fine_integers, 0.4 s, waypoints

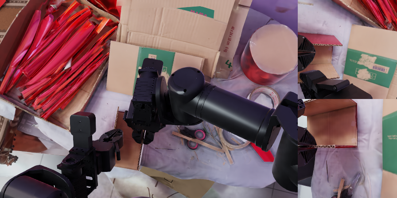R 276 57 69, -35 1 -94, -5 -100 1, 3. L 273 122 85, 53 -28 -80, -4 -95 30, 0. Camera 152 27 1177, 20 2 -98, 12 -99 0
27576,5663,6938,-30883,781,5618,329,27349,12232,8537,27181,657,7970,0

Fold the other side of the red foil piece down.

27549,5787,7063,-30817,819,5676,0,27925,14652,5935,28272,137,7513,0
